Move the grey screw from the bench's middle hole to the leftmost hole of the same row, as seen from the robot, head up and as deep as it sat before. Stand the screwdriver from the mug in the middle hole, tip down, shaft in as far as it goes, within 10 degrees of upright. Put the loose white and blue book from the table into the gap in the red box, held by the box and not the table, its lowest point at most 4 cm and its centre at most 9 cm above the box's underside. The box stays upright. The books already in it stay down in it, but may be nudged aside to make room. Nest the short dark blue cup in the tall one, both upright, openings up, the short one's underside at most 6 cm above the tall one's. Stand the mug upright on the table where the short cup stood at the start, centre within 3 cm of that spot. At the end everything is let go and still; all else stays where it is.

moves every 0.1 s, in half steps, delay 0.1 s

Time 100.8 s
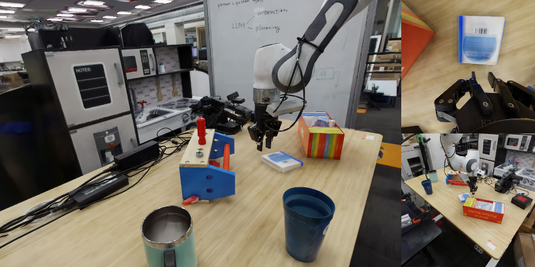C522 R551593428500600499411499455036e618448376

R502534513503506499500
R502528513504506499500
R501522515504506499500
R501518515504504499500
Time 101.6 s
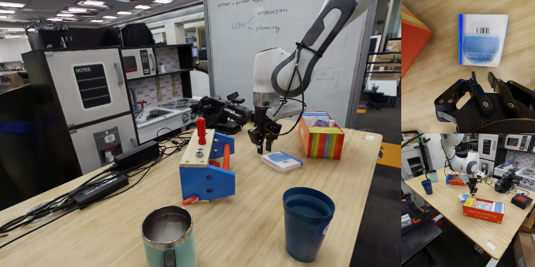C522 R551596428501600499410500456036e617451376

R497510508
R496506505
R499502504
hold
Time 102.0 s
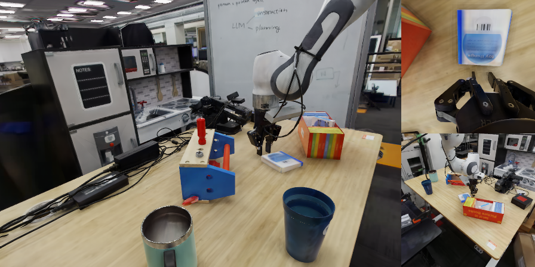C522 R551597429501600500410501457036e616452376

hold
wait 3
R506494494
R511490487
R515490480
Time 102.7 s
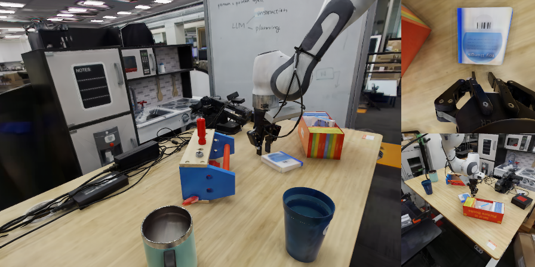C522 R551597430501600500410501457036e616452376

R520490473502500501500
R523488466502496501500
R523486459502490501500
R521480446502478501500
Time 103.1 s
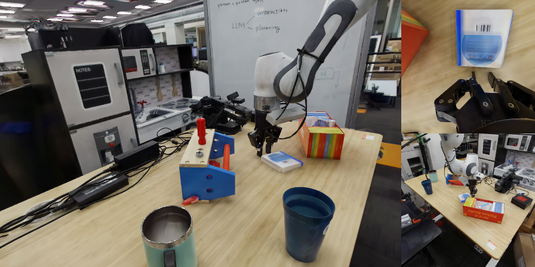C522 R551598427499600501410500456036e616451376

R519476434502466501500
R523478421501456498500
R525478416501448498500
R533478412501446498500
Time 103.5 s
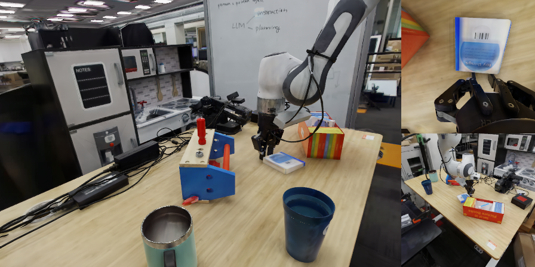C522 R552598420498600503419500441036e617448375

R537476411500446500500
R549476415500448500500
R555476420500452500500
R565476427500456500500
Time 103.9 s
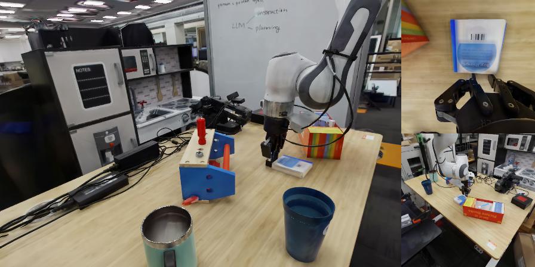C522 R554598409496600503436500423036e618444373

R570476431501462498500
R575476437501468498500
R578476440501472498500
R580476445501476498500
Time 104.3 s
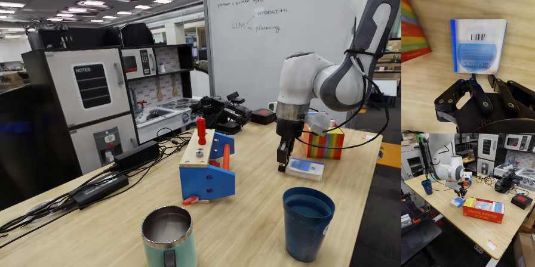C522 R562598401496600503449500414036e619440372

R582476448499480497500
R582476452499486497500
R581476456499490497500
R581476461499496497500
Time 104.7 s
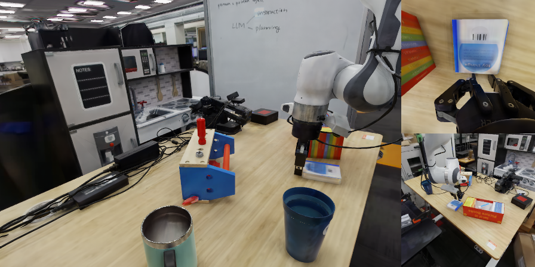C522 R573598396496600502454500411036e621437371

R583476463499500496500
R580476464499506496500
R573476466499510496500
R557478471499510496500
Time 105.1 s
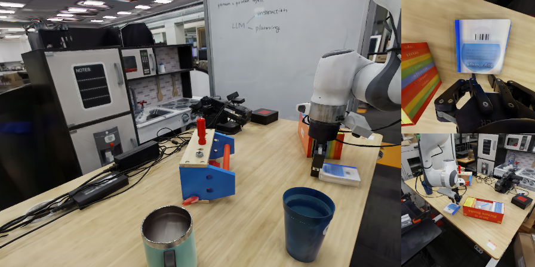C522 R584598393497600501453500412036e621434370

R549478475499512496500
R541478478499512497500
R537480479499512497500
R530480481499510497500
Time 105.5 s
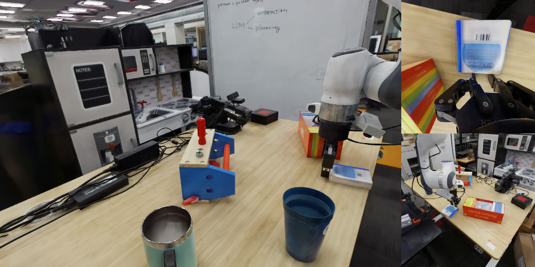C522 R589598392499600501448500415036e621433369

R528482480499510497500
R526484481499510497500
R526486481499512497500
R527488482499512497500
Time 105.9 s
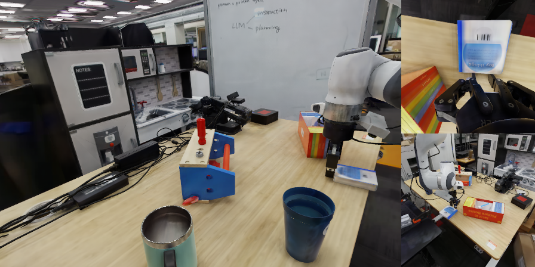C522 R592598391500600501444500417036e621433369

R526488481498512499500
R519486483498508499500
R512486483
R510486484
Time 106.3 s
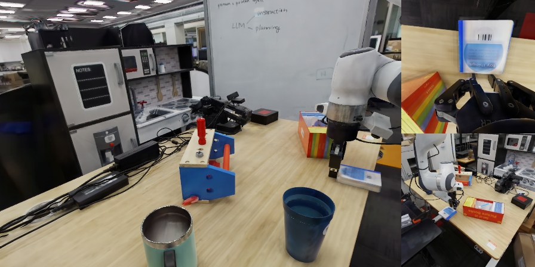C522 R594599391500600500441500419036e621433368

R508486484
R508486484
R507486486
R505488491
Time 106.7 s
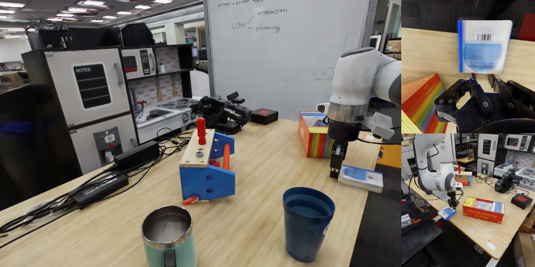C522 R595598390500600500440500420036e621432368

R503490497
R500494500
hold
hold
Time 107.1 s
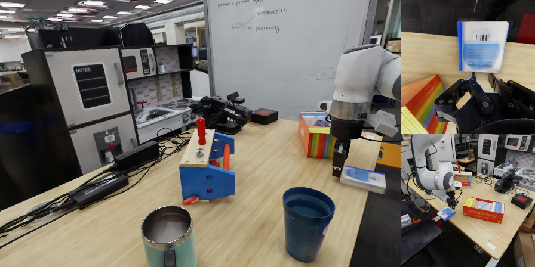C522 R595596389500600500440500420036e622430367

R499504502
R499504502
R499504502
R499504502
R499504502
R499504502
R499504502
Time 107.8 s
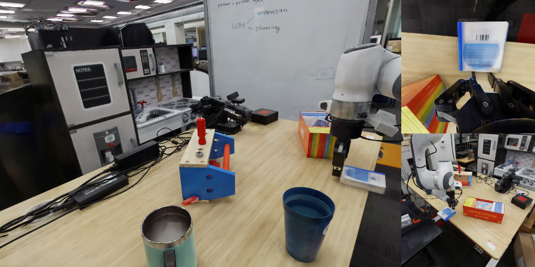C522 R595596389500600500439500420036e622430367

R492490506497500497500
R486474510495500496500
R486464510483500488500
R493454514472500482500
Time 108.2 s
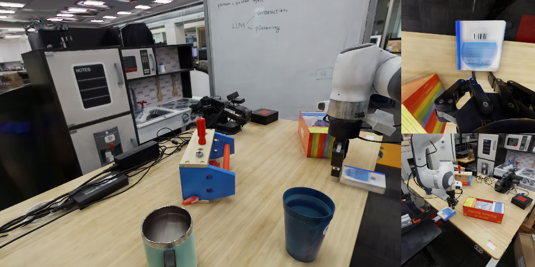C522 R594595389503600496439499421036e626429368

R500450511464498477500
R504452508458498475500
R506458496476500471500
R504464489497500467500
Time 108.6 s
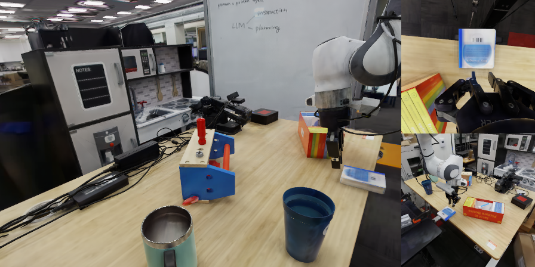C522 R595588389516596478439492421036e634427368

R506472477515500463509
R510470472528502457509
R519466475537500454511
R527462478542500453500
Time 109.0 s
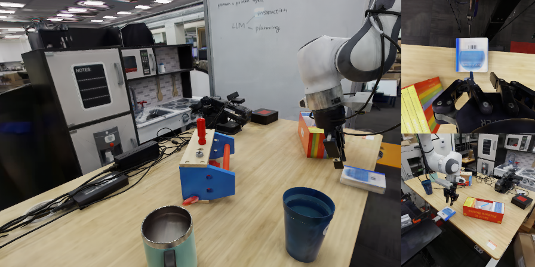C522 R594586383532593483439507421045e627425364

R532460481546498454509
R533458484547498455500
R532460488551496463507
R527462488555494470500
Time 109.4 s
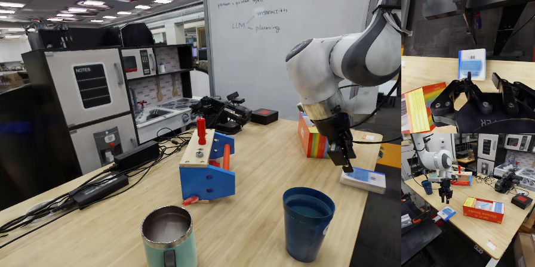C522 R597583377552585500444534424055e616422357

R527464490557490475507
R527462490558488478505
R523462489560488481508
R520460490560486481505
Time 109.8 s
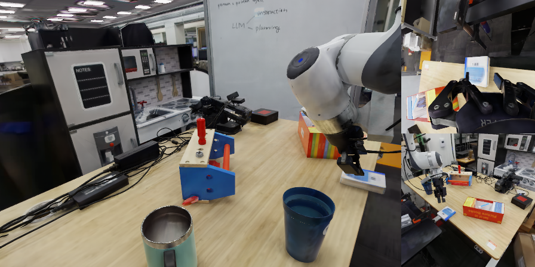C522 R601580372562575522454558433064e607421349

R516462491559486482507
R514464490559486482500
R514476490556486486506
R515490488554486485500
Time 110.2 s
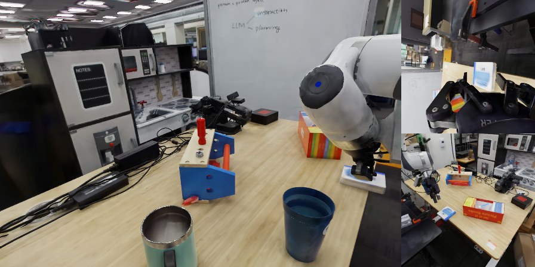C522 R604574367568560543465578448072e599422341

R522522493539488490500
R524548498525492496500
R527570507515494501500
R524576515512498502500
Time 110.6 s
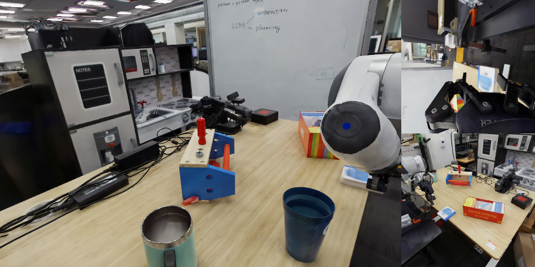C522 R609577362569550553471586457074e591428338

R515572518509498503500
R504570518507498505500
R497564520506496506500
R493558521506496506500
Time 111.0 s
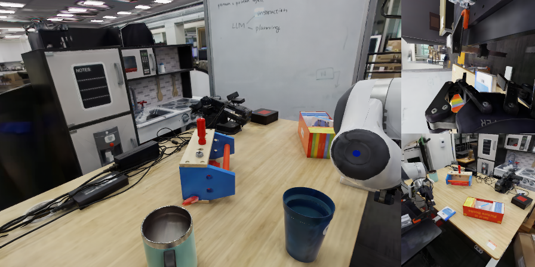C522 R613584363570548553472587458074e587435341

R491552520506496508500
R488546521506496508500
R488542521506496508500
R488538521506496506500
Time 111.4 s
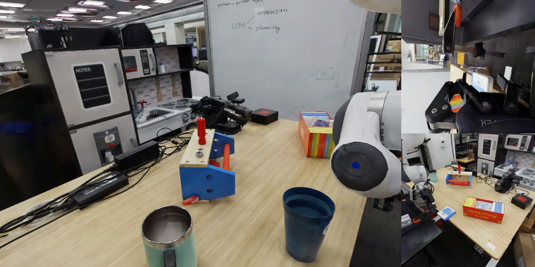C522 R614588364570548553472587459074e585439342

R488538521504496506500
R488538521504496506500
R487534519504494508500
R488530517506494508500
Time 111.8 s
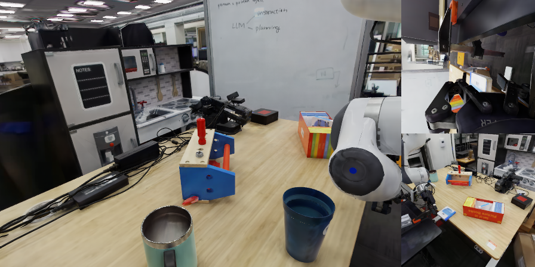C522 R615591365570548553472587459074e584441343

R487524514506496508500
R487520514506496508500
R485520514504496508500
R485520514504496508500
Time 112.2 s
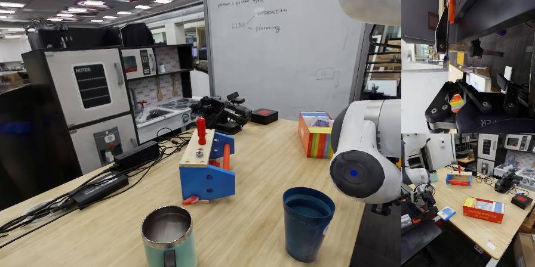C522 R614592365569548554472587459074e584443343

R489516513504496506500
R493512508
R497508503
hold
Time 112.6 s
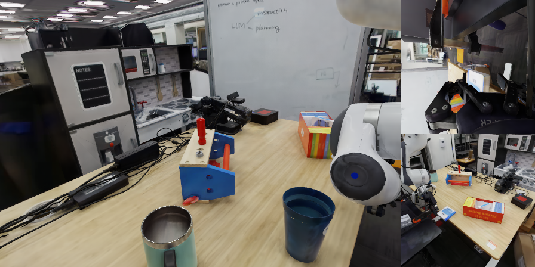C522 R613594367567549556470587460074e583444343

hold
hold
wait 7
R510500514
R521502526
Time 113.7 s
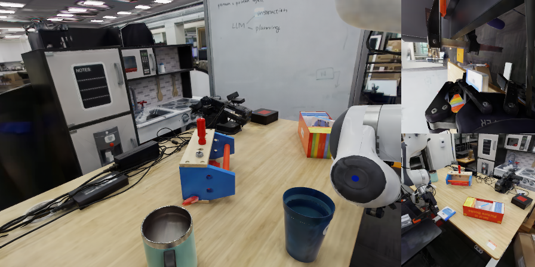C522 R613594367567549556470587460074e583444343

R527504533
R529506531
R530506523
R530506517
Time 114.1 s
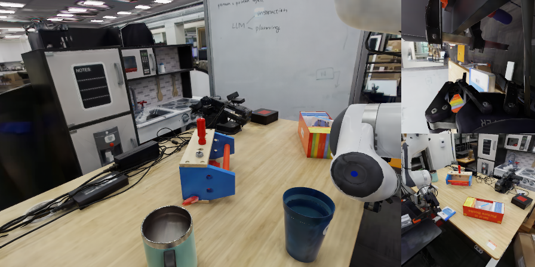C522 R616595373567548557471587461074e584444344

R525502513
R523496508499502497500
R513486498504502495488
R507476492510502491488
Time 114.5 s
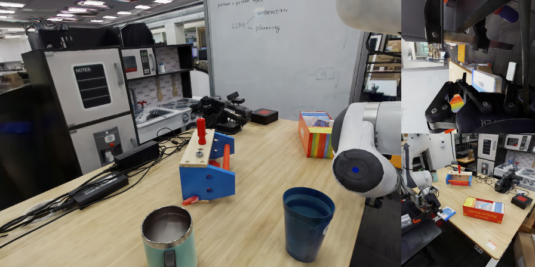C522 R618595375567548557471587461071e584445345

R503468491515502488477
R503460486518502485487
R501460485515502486475
R501462485513504488486
